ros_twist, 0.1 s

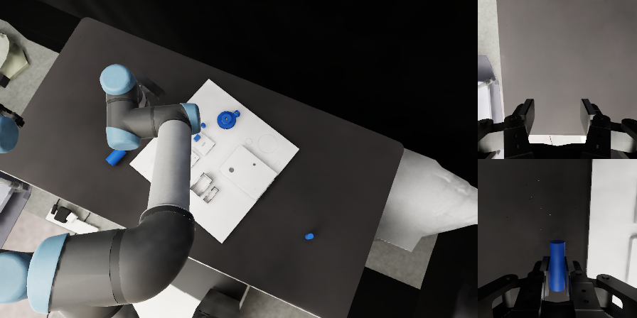R 520 184 56, 0 0 -100, -29 -96 0, 14. L 350 480 185, 0 0 -100, 0 -100 0, 44. Camera 269 -231 1130, 22 9 -97, 39 -92 0

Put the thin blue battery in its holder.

right_twist: {linear: {x: -0.108, y: -0.378, z: 0.028}, angular: {x: 0.00, y: 0.00, z: 0.00}}
right_gripper: {position: 0.000}
left_twist: {linear: {x: 0.000, y: 0.000, z: 0.000}, angular: {x: 0.00, y: 0.00, z: 0.00}}
left_gripper: {position: 0.044}
